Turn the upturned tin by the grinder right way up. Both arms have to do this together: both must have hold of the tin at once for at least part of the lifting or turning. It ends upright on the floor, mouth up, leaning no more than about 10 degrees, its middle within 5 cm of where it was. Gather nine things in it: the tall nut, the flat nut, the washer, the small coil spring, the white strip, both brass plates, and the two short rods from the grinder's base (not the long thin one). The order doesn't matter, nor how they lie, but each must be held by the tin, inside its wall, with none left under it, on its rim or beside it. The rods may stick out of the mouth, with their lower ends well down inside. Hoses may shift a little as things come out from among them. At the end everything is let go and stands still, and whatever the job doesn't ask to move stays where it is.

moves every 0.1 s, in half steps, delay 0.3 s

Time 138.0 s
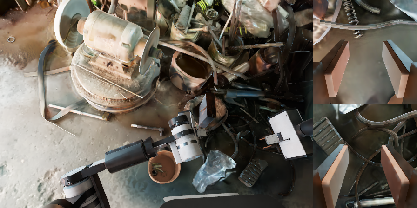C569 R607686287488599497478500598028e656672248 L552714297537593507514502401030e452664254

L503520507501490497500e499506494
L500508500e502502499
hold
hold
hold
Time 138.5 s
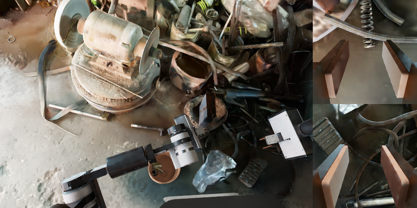C569 R607686287488599497478500598028e656672248 L554723301540590515534500406030e451666250

hold
L510504498500500500537
L522508496500502500537
L526510494500504500515e543516469
L524510495e550522457
L526512490497502499500
L525510493
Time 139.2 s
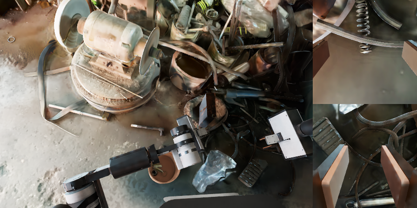C569 R607686287488599497478500598028e656672248 L557725301540591514533501405067e454667249

L524508495500504500500e535504479
Re500500500 L514504498e518502492
L515506495
Re500500500 L509506500e504496505
L508508498e504498500
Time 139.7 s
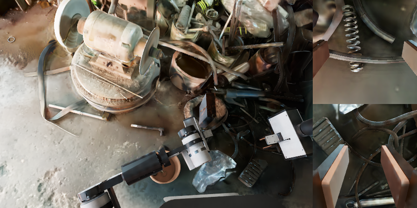C569 R607686287488599497478500598028e656672248 L563727299540591513530500405067e463669243

L510514498
L507518497
L502520499
L498520501
L497520499
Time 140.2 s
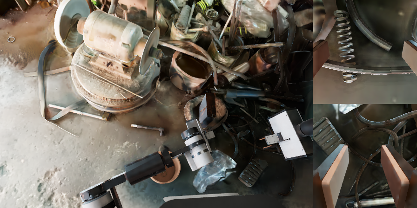C569 R607686287488599497478500598028e656672248 L566730298540591513530500405067e465669243

Re500500500 L499512498e493498508
L494508496500498500500
L488510497500496500500
L486508493500492500500
L484504494500488500500
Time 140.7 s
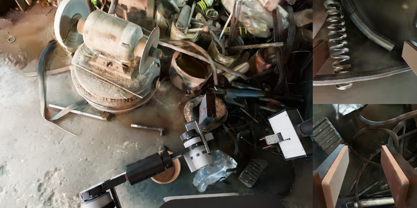C569 R607686287488599497478500598028e656672248 L566735298541591513530500405067e464669243

L489502494500492500500
L490502493501494502500
L489504494501494502500
L489504494500494500500
L492502497
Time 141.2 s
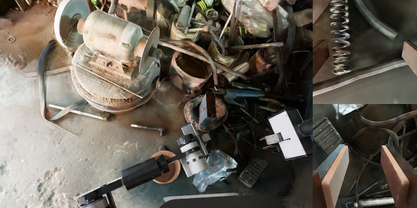C569 R607686287488599497478500598028e656672248 L563735297540590516538500407067e462671240

L495502503
L496504506
L497504508
L495502509
L494502507501500502495
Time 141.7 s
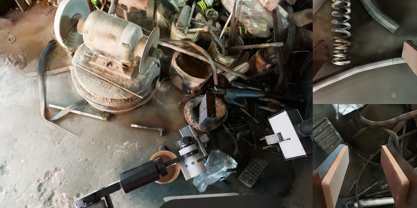C569 R607686287488599497478500598028e656672248 L561736296539590518541500409067e461673238

L494504507501500502495
L493502508501500502492
L493500508501500502492
L496500506500500500492
L498502505500502500492
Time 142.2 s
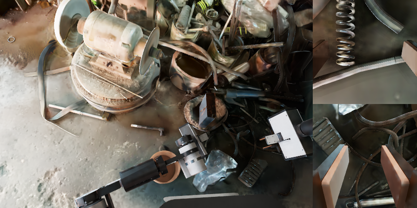C569 R607686287488599497478500598028e656672248 L561736298539590517541500409064e461672239

L497500504500502500495
L497500504500500500492
L498502505501500502495
L498502505501500502492e509504491
L496500506500500500495e507504490
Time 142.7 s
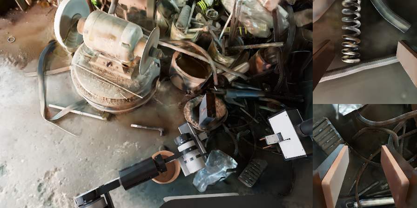C569 R607686287488599497478500598028e656672248 L560736299539590517541499409053e461672239

L497502504500500500492
L498502505500500500492
L498500505500500500494
L497500504501502502495
hold
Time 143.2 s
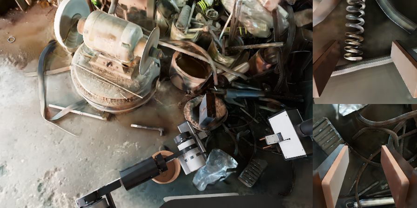C569 R607686287488599497478500598028e656672248 L560736300539590517542499409045e462672239

hold
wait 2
L503492501
L504484500502504499500
L505490506502508499495
L503498512500508500506
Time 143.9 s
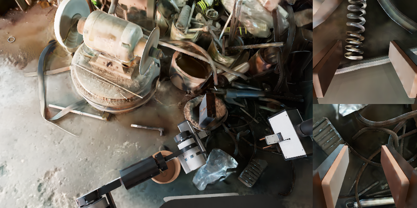C569 R607686287488599497478500598028e656672248 L560736301538591517541500409042e462672239

L502500514500508500506e513496500
L501502513500508500500e513498500
L502508504500502500506
L499512503
L500508500500500500506
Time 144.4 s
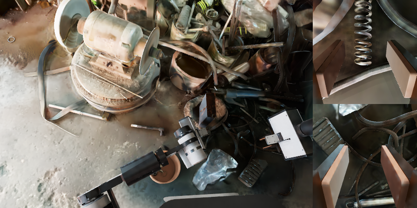C569 R607686287488599497478500598028e656672248 L560735303540591514534500406037e463670241

hold
L502500499500500500506
hold
L500500500500500500506
hold
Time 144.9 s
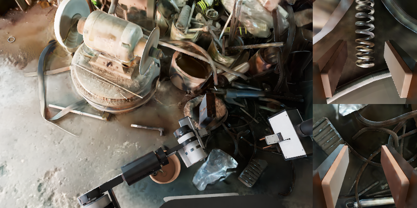C569 R607686287488599497478500598028e656672248 L560736303540591515534501406033e463670241

L500500500500500500506
hold
L500500500500500500506
hold
L500500500500500500506
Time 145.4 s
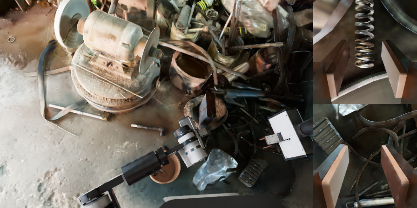C569 R607686287488599497478500598028e656672248 L560736303540591515534501406028e464670241

hold
L500500500500500500506
hold
L500500500500500500506
hold
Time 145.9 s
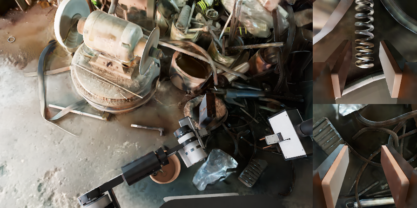C569 R607686287488599497478500598028e656672248 L560736303540591515534501406024e464670241

L500500500500500500506
hold
L500500500500500500506
hold
L500500500500500500506
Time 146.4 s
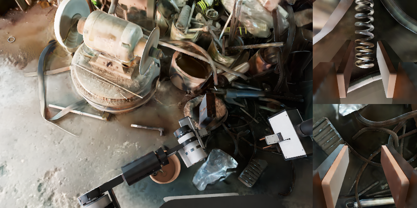C569 R607686287488599497478500598028e656672248 L560736303540591515534501406020e464670241

hold
hold
L502492499
L501484497
L498480496
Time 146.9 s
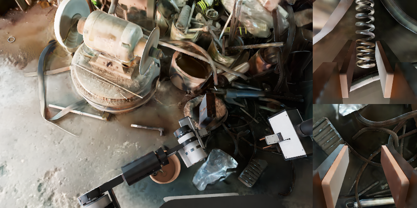C569 R607686287488599497478500598028e656672248 L560736303540591515534501406017e463670241

L498480496
L496480495
L495478494
L495480494
L495480494
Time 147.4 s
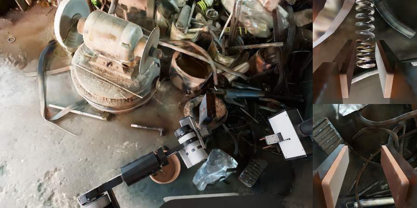C569 R607686287488599497478500598028e656672248 L560731302540591515534500406017e463670241

L496488497
Le508504489
Le508504489
hold
hold
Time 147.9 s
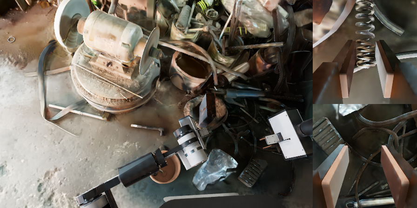C569 R607686287488599497478500598028e656672248 L559727301539591515534501406017e462671241

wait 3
L496496497500504500500e497498504
L488480488500516504500e492496511
L475460479502528510500e487492519
L463442469504540514500e480488527
L451432457506550517500e474484534
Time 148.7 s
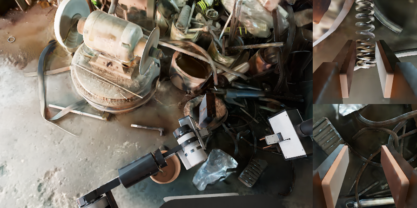C569 R607686287488599497478500598028e656672248 L558725299539591512529501404017e461671241

L439424449506558517500e470482536
L427422444507564519500e469480537
L418422443508566521500e469476539
L412428449505566520500e471476538
L413436455505562520500e473478532
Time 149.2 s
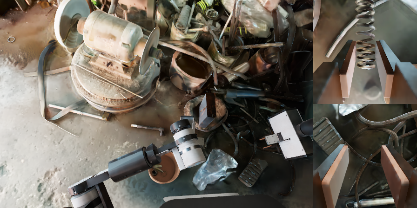C569 R607686287488599497478500598028e656672248 L542706286526597500477506403017e455667249

L423446463506554517500e477480526
L441460477503540512500e483484519
L464476488502522508500e490490511
L488492497501508502500e497496504
hold
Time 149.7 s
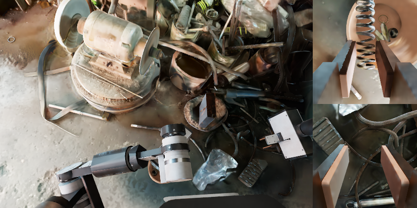C569 R607686287488599497478500598028e656672248 L520690274506600495429501430017e449662257

hold
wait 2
L503542501497498499500e493520477
L499638498497496499500e473558424
L481704487501498502500e459580384
L469668477500502504500e467560401
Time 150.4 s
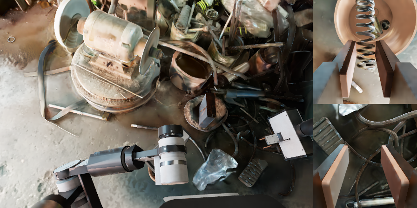C569 R607686287488599497478500598028e656672248 L518691274506600495427501432017e447662256

L483570482e487524458
L496512495
hold
hold
hold
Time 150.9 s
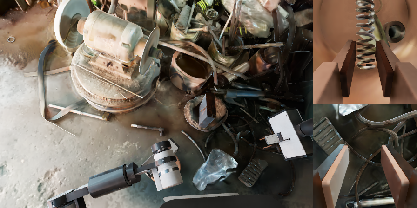C569 R607686287488599497478500598028e656672248 L515724272505600495427500432017e441674238

L500500500500500500514
L500500500500500500509
hold
hold
hold
hold
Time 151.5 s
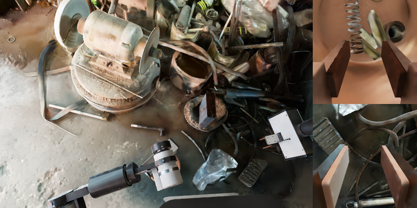C569 R607686287488599497478500598028e656672248 L515724272505600495427500432027e441674238

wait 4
L503472501e508496507
L505408502e525486526
L504368503e537478540
L501396502e529480533
L501458502e510492513
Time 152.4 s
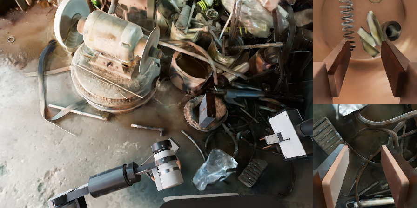C569 R607686287488599497478500598028e656672248 L515718271504600494427499432027e442674239

L501492502
hold
hold
hold
L500500500500498500500e500500500
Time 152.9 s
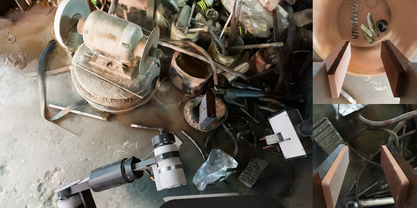C569 R607686287488599497478500598028e656672248 L515702272505600495427500432027e447670245

L499500503501490502500e502500499
L499500507501478502500e503502496
L500500509501468502500e504504494
L497502508501460502500e506504493
L496502511499454503500e507504492
L494500511499450503500e510504493
L494500511501446502500e509504491
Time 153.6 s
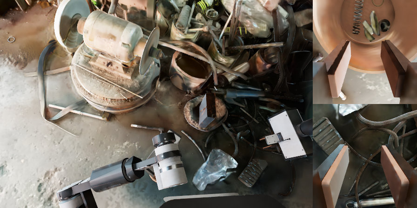C569 R607686287488599497478500598028e656672248 L515702274504600497446500416027e448671244

L494502511502444504500e511504490
L494502511500442504500e514504491
L494502511499442503500e512504492
L494502511501444502500e509504491
L493502510501448502500e509504491
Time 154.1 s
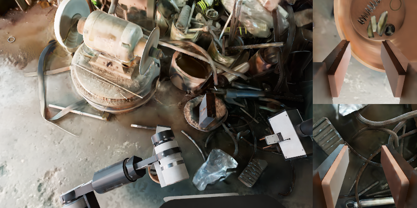C569 R607686287488599497478500598028e656672248 L513702277503600499491499400027e450672242

L494502507501454502500e509504491
L494502505501460502500e508502494
L495502504499466503500e506502495
L497502504498476501500e507500497
L498500501500486500500e503502496
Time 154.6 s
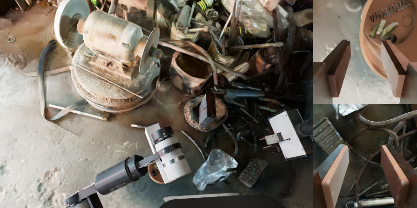C569 R607686287488599497478500598028e656672248 L511702280501600500544500410027e453673240

Le499500498
hold
hold
hold
hold
